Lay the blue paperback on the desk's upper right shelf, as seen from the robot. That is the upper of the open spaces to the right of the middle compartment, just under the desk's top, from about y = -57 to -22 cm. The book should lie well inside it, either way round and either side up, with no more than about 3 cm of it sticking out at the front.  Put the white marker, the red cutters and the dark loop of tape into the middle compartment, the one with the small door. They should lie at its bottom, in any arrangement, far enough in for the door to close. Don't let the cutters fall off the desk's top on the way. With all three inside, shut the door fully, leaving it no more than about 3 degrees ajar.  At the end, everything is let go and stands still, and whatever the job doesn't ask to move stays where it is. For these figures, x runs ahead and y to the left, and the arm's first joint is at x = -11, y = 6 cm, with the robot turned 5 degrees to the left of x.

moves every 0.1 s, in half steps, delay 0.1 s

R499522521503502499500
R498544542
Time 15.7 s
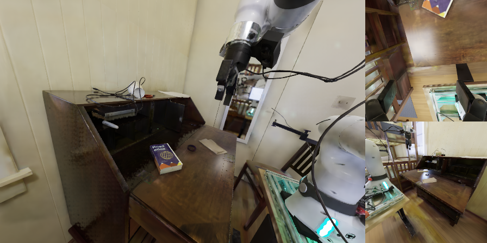C519 R535515342490597480559522577088e655437318

R499562559505504498500
R500574574508504496500
R500580578508504496500
R501576577508504496500
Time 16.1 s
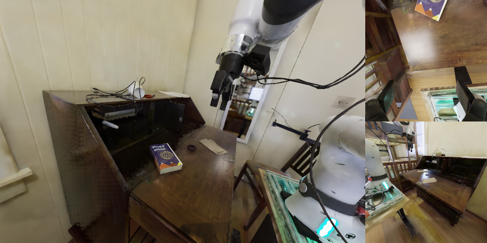C519 R534522349491598481562520576088e651436319

R501576577507502498500
R501576577509502499500
R502574575509502499500
R502574575510502497500
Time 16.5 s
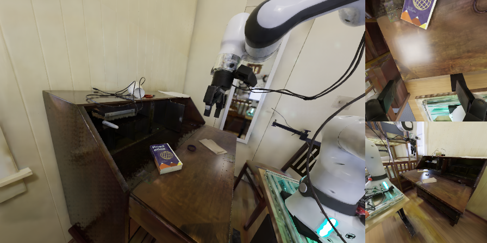C519 R534533359492598484565517574088e645435322

R501574577508502496500
R502572575508502496500
R501574577508502496500
R503576577508502496500
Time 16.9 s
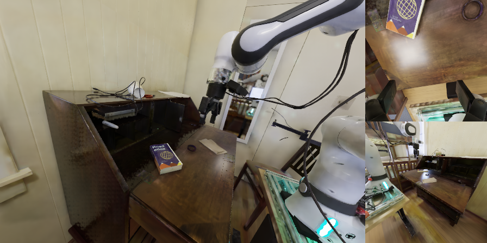C519 R533544370494599488568513572088e637435326

R501574577508500496500
R501574577510500497500
R498574578510500497500
R496570577507502498500
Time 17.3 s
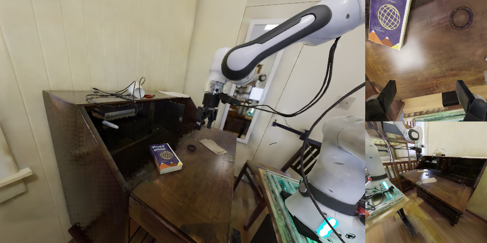C519 R534555379495599491570510571088e629436331

R496570577507502498500
R495570581508502496500
R495568581508500496500
R495570581508500496500
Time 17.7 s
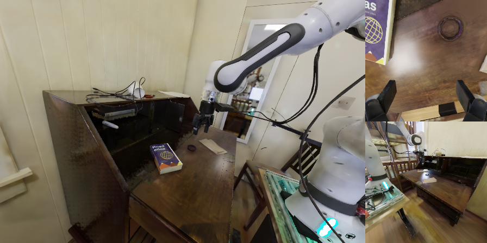C519 R534564387496600493572507569088e621437336

R493572580508500496500
R495568576508500496500
R496550560508500496500
R496542554505500498500
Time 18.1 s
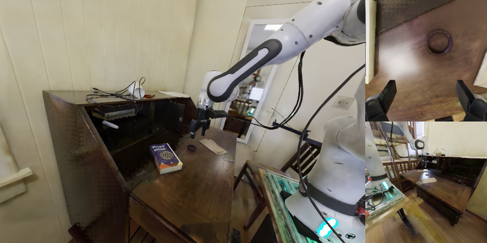C519 R533574397498600496573504568088e613441342

R496534547
R497530545504498499500
R498526542504498499500
R498524535
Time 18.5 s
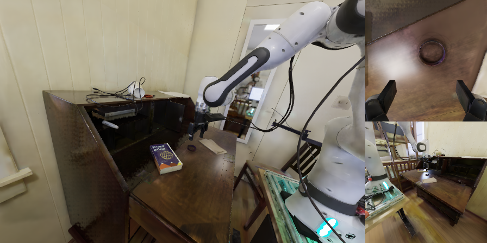C519 R533580402499600497574503567088e608443345

R500520532504498499500
R500516530504498499500
R501514528504498499500
R501514528504498499500
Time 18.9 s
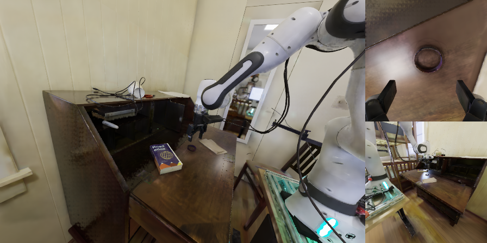C519 R533583405500600498575502566088e605445347

R502514526
R503510522
R502506518
R503502516
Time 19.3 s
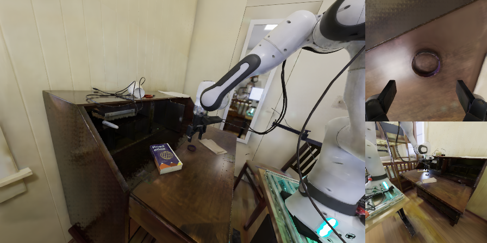C519 R532585407500600498575501566088e604446348

R504498514
R504498514
R504498514
R504500512
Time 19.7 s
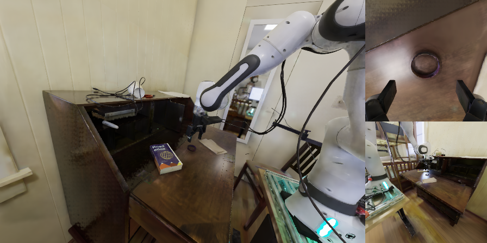C519 R532585407500600499575501566088e604446349

R504500508
hold
hold
hold
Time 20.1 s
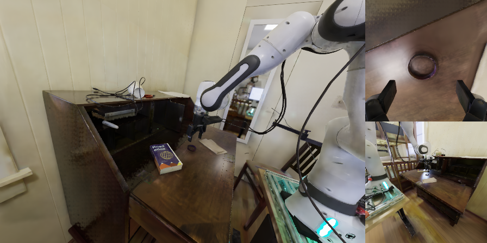C519 R533585409500600499574501567088e604446349

hold
R487520495
R475538493
R475556493
R479568493
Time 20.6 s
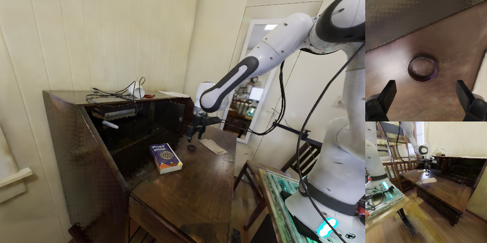C519 R532588409500600500574500567088e602448350

R483564494
R487554495
R487532495500502500460
R487514494499502502460
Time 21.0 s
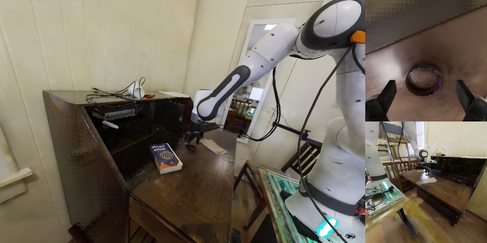C519 R531597409501600500573499568086e597452353

R487502494499502502460
R488496492499502502460
R491496490497502501460
R491496490497502501460
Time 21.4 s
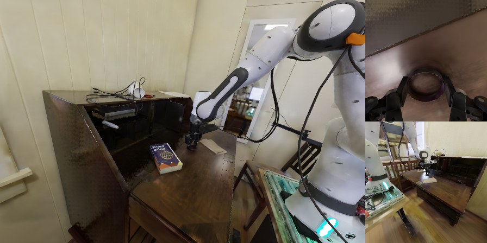C519 R531598409500600501573499568055e596453353

R493498489497502501460
R494498492498504499460
R498498493498504499460
hold
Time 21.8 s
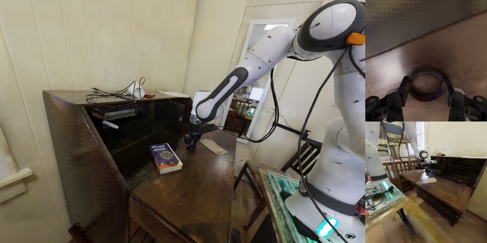C519 R529597408500600500573500568054e596453353

hold
R504500499
R504500499
R504474501
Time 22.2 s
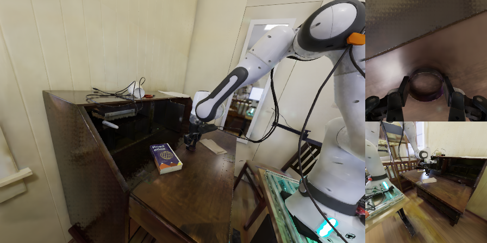C519 R529597408500600500574500567053e596452353

R504448501
R501424503
R504408499
R507426498
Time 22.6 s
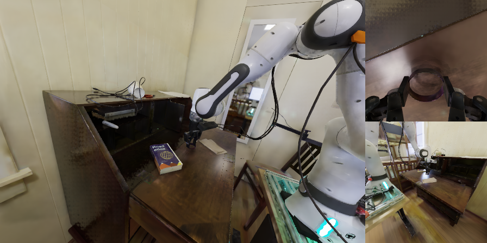C519 R529592408500600499575501567053e598451352

R510452497
R511478498
R513496498
R513500498
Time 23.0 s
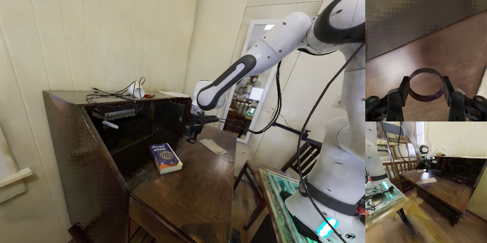C519 R528585408499600499575501566053e602448349

R510500497
R504496499
R500494500
R497496501
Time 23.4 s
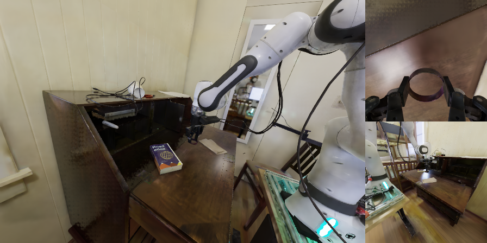C519 R530585408501600499574500567053e602447349

R497498501
hold
hold
R497502503
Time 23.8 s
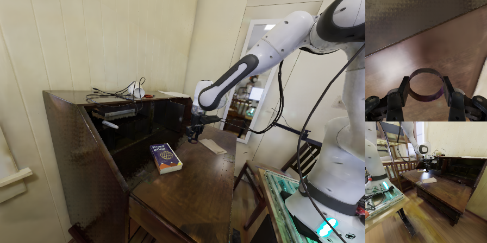C519 R530584408501600499574500567053e603447349

R497502503
hold
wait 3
R480496516505510510490
R462490531512522521490
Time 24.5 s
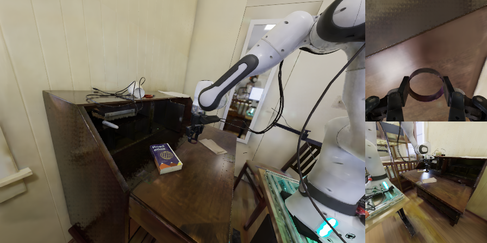C519 R529584409499600501575500566053e603447349

R448484541515532531490
R443482542514538532490
R441482541513540534490
R439482542513540534490
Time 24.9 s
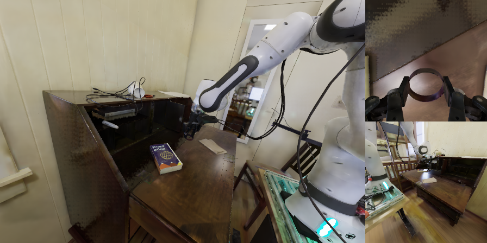C519 R521581415484598511584507553053e602447349

R436484543513540534490
R437486546513540534490
R437488548513540534490
R438490550513540534490
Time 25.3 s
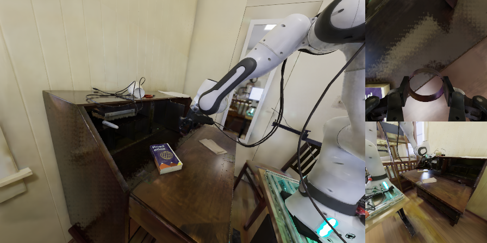C519 R513577421471593523590518539053e600448348

R438490550513542534490
R435490554515542535490
R429492558516540533490
R425496563514538532490
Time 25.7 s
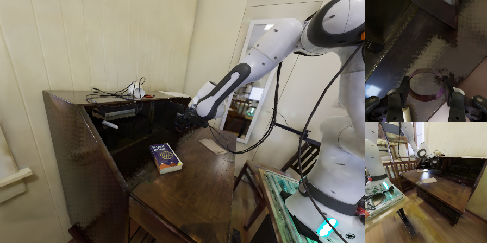C519 R504573428460583539591535521053e593452347

R420506572514534528490
R417514579512532525490
R435518566511524518490
R431528569510520514490
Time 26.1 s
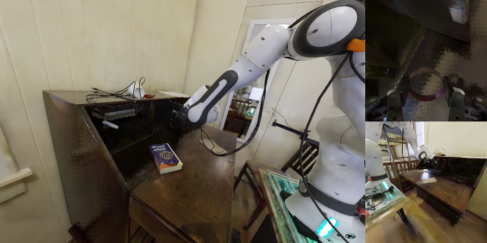C519 R494571436456574550588547509053e584459346

R431532571508518513490
R433532570507516511490
R428536574507514511490
R424540577507514511490
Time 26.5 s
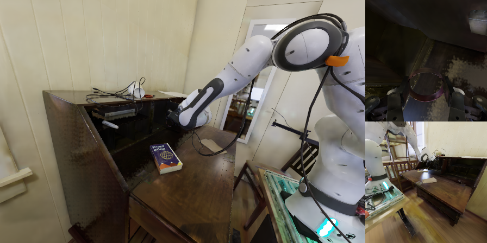C519 R487573443455570555586551505053e577467346

R429540571506512508490
R428546574504510508490
R426550574502508505490
R442544558501506503490
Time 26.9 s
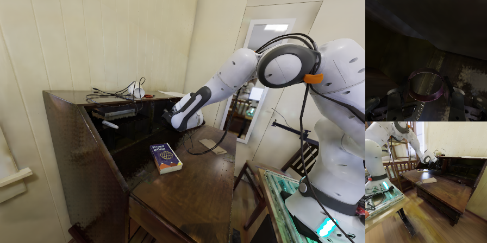C519 R479576452455566560583555502053e570478348

R444546559
R448548558
R456544548
R459542549
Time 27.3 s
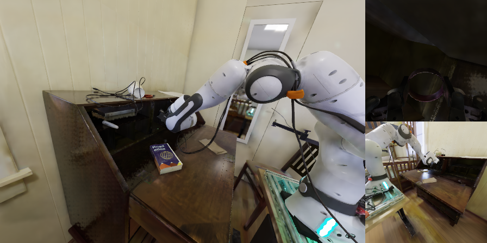C519 R471579460455564562583556502053e566489350

R465542545
R467542541494502498490
R470540536494502498490
R476540532
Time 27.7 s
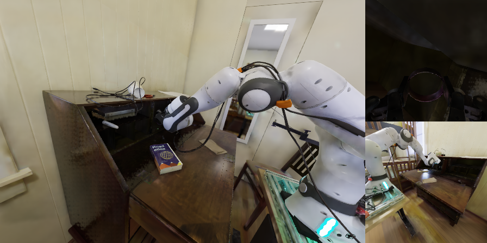C519 R467581465455564562583556502053e565496353

R480540527
R486538523
R486538521
R488538521494500498490
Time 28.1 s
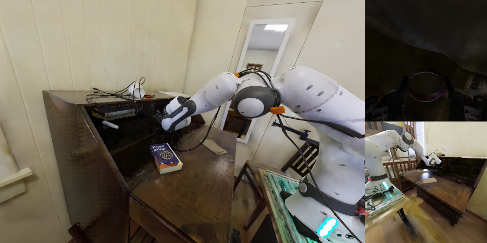C519 R465583467455564562583556502053e564500355

R488538521494500498490
R494536517494502498490
R495534513494502498490
R499532508494502498514
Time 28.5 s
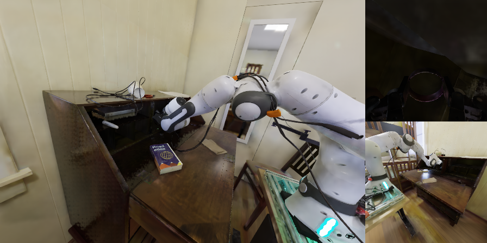C519 R463584469455564563582556502053e564503356

R500530506492500497512
R501528504492502497512
R502528505492502497505
R501524504
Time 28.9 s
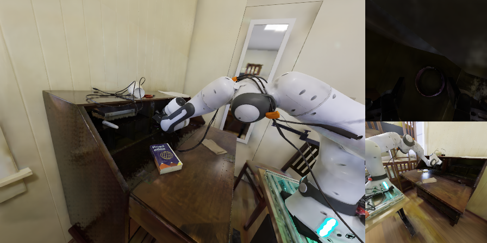C519 R463586469456565562583556501066e564505357

R501518504
R499510502
hold
R497498497
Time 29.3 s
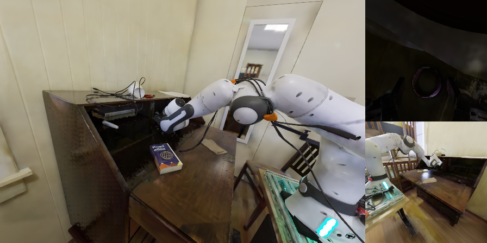C519 R464588470456566561583556499065e564506357

R498496495
R499498496
R503498499
R504498499
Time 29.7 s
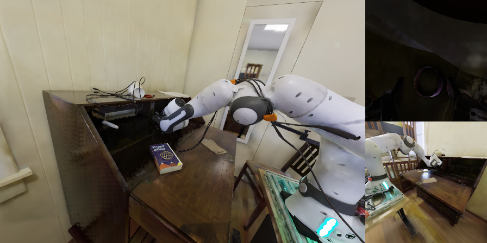C519 R463588470456566561583556499065e564507358

R504498499
R503498499
hold
hold
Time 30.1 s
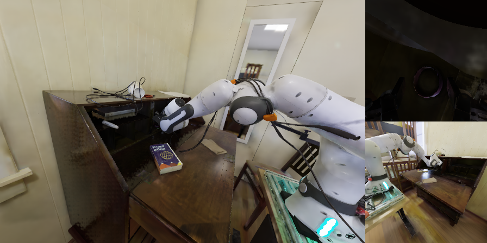C519 R463588470456566561583556500065e564507358

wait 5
R504500499
R504502499
R504502499
hold
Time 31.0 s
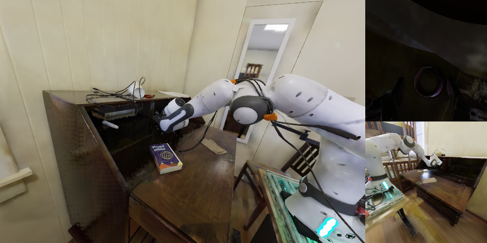C519 R463588470456566561583556500065e564506358

hold
hold
R514484484
R530470468
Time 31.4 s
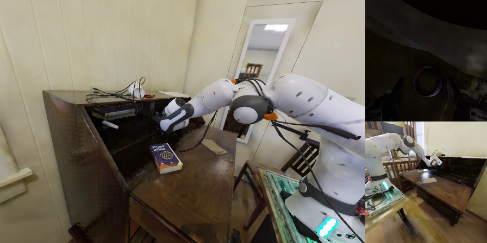C519 R463588470456566561583556500065e564505357

R547450449
R562434433
R569430418500498500500
R576430410501496498500
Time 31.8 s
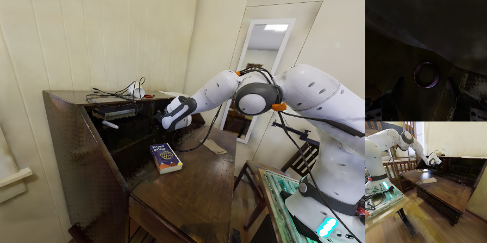C519 R468582465455566561583556500065e565495354

R568446409501486492500
R556460413503476486500
R538478422507466481500
R524488432508460477500
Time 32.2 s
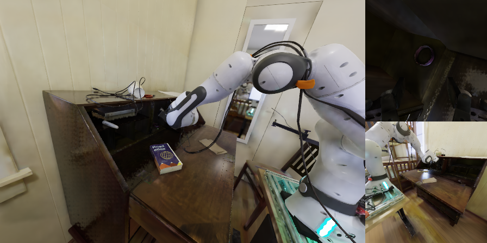C519 R474576451453568557585552507065e570479349

R514496441510456476505
R509498450510456476505
R507500456510456476505
R506502458510456476500
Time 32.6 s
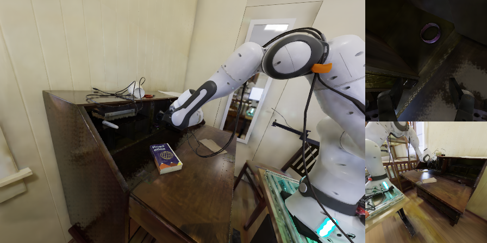C519 R474576438450572548587540529071e575471350

R506504458509456475500
R506506460509456474500
R507506460509456474500
R507506462509456474500
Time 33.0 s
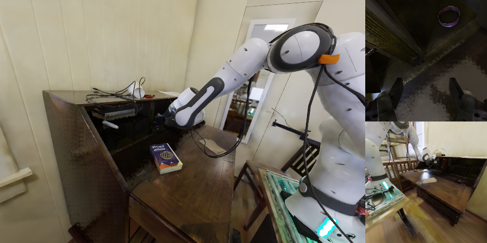C519 R472577428449577538581528552071e580467352

R508508465507456473506
R507510467507458473506
R509512469509458474505
R508512471509460474500
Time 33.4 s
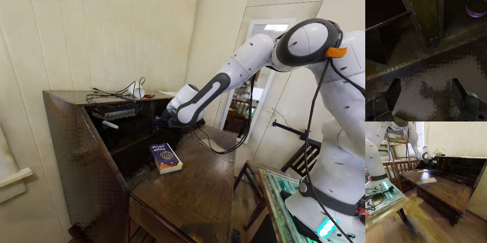C519 R471578417451583528567516572077e583464354

R506514470509460474500
R505516472509460475500
R504514476509460475500
R503514480509460475500
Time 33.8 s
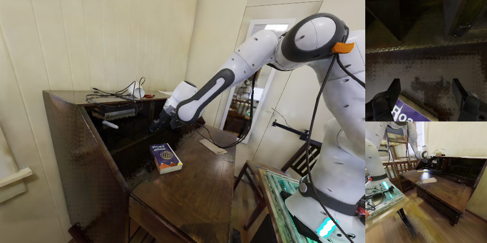C519 R471580404458589518546504589078e585462354

R500514483509460474505
R495514483509460474505
R493514485510462476505
R490516486510462476500
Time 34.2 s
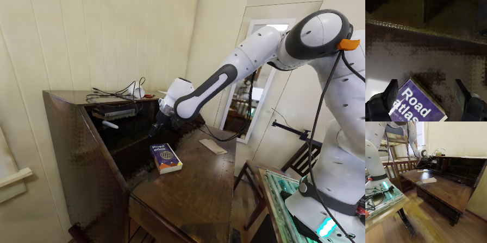C519 R471581395465593512525497597083e586461354

R491518490510464478500
R490518499509470480500
R488518509508476484500
R487518525506488489500
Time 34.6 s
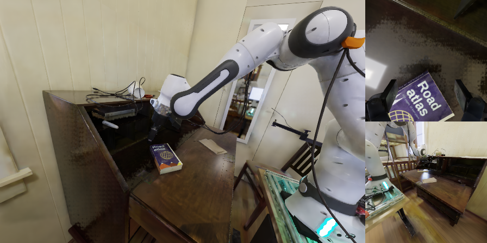C519 R471581385475597508499492600085e585461353

R486520529507492492500
R484522533507494492500
R483524530507494492500
R479524529506496494500
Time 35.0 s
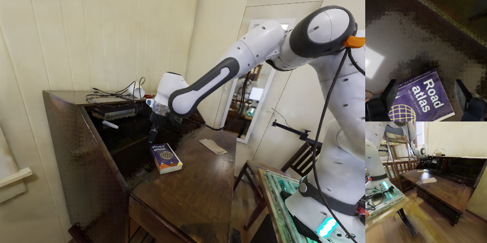C519 R471581382479598507489490599085e585461352

R479524529506496494500
R479524529506496494500
R482522534506498496500
R482522540
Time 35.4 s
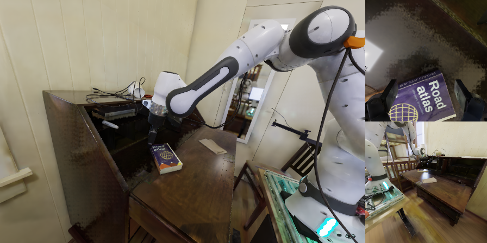C519 R471582379482598507483490598085e584462352

R482520545504506499500
R484520547504510499500
R484520547504510501500
R484520547504510501500
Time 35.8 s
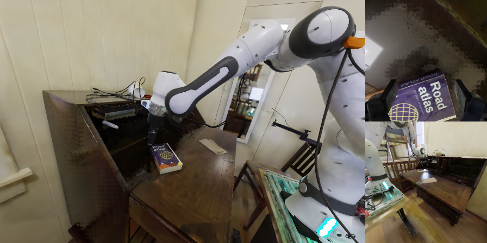C519 R471582379483598507480490597085e583462352

R485518543504510501500
R486512535502510501500
R489504519501508503500
R492498506
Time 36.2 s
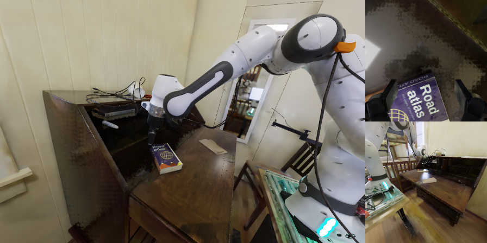C519 R469585385483598509484488598085e581465353

R497494497
R502494494
R504494495
R506496496
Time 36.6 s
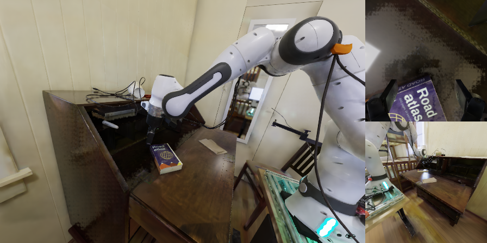C519 R468585385483598509485488598085e581466354

R505496498
R505496498
R505496498
R507496498
R507496498
R507498498
R505498498
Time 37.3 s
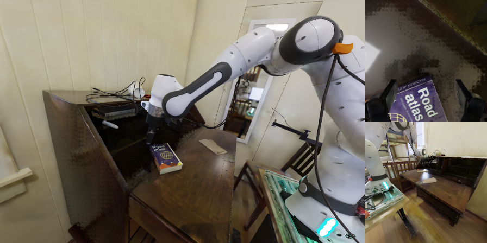C519 R468585384483598509485488598085e581466353

R504500499
hold
hold
hold
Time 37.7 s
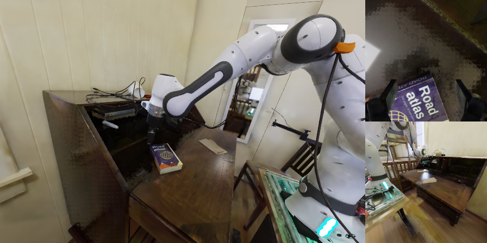C519 R469585384483598509485488598085e581465353

hold
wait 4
R498524495500496500500
R496548492500492500500
R496568492500492500500
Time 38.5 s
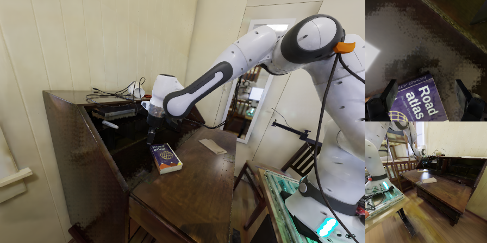C519 R469585384483598509485488598085e581466353

R496582494500494500500
R506568494
R515548493
R531526485501494498500
